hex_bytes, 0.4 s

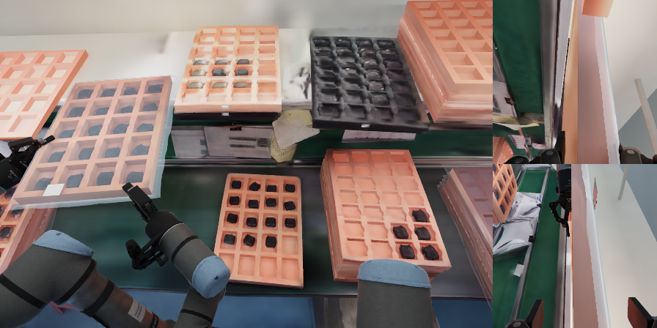R -318 619 432, -72 0 69, 0 -100 0, 79. L -598 623 626, 72 -8 69, -14 -99 3, 41. Camera 1138, -4 76 64, 100 5 0

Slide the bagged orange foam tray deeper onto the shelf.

7FC8098788098027F52F5800800800800800800F9F
